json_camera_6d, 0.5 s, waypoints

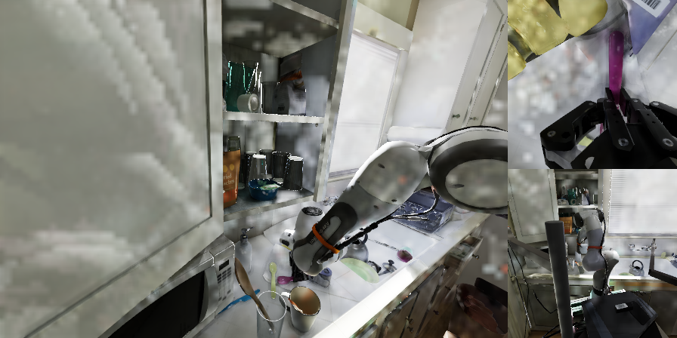R 172 454 742, -7 91 41, 21 42 -88, 14. Camera 827, 4 -96 -27
{"arm": {"position": [0.172, 0.454, 0.742], "rotation": [0.975, -0.021, 0.221, 0.210, 0.416, -0.885], "gripper": 0.014}}

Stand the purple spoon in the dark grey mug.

{"arm": {"position": [0.171, 0.454, 0.742], "rotation": [0.973, -0.025, 0.230, 0.220, 0.407, -0.887], "gripper": 0.000}}
